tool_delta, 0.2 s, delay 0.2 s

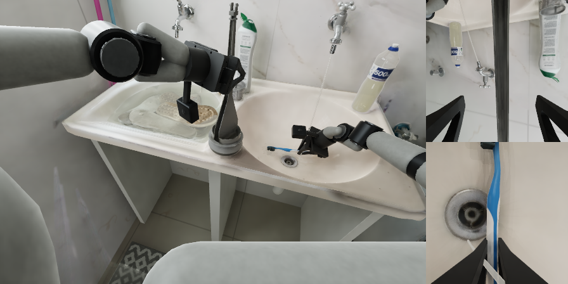R 322 591 524, -38 88 27, 18 -21 96, 10. L 30 215 426, 64 42 65, -71 1 70, 70. Base. Camera 457, -1 72 70, 100 1 0

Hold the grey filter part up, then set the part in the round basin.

R500500500500500500490 L498500517500501500482 B500500500
